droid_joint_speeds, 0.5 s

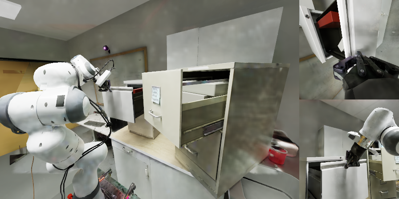R joints 51 -40 -5 -124 -35 116 -33, 398 239 615, 69 6 -72, -72 11 -68, 1. Camera -176 -552 734, 81 54 -23, 54 -84 -5

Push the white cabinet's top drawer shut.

[-0.02, 0.30, -0.18, 0.21, 0.00, 0.21, -0.12, 0.99]
